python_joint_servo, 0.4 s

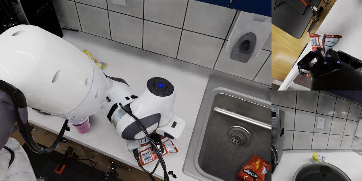R joints -34 -3 -2 -156 -1 153 18, 326 -237 104, -1 -1 -100, 82 57 -1, 41. Camera -6 -304 873, 56 23 -80, 38 -93 0
arm.servo_j([-0.590, -0.059, -0.038, -2.720, -0.026, 2.662, 0.316])
arm.gripper.move(0.041)

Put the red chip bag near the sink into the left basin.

arm.servo_j([-0.589, -0.070, -0.040, -2.717, -0.004, 2.650, 0.293])
